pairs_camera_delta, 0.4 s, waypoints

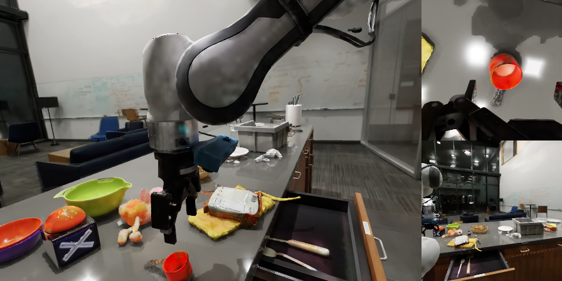R -55 173 415, 5 98 21, -32 22 -92, 85. Camera 377, -6 -98 -21

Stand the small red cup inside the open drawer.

position x=-16 y=+66 z=+23 rotation rx=-0.2 ry=-0.2 rz=-0.7
